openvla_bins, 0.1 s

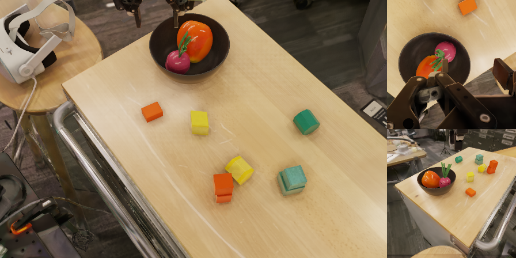R -62 -185 692, 0 48 88, -100 1 -1, 60. Camera 726, 0 -48 -88

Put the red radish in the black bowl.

128 128 128 128 128 128 173
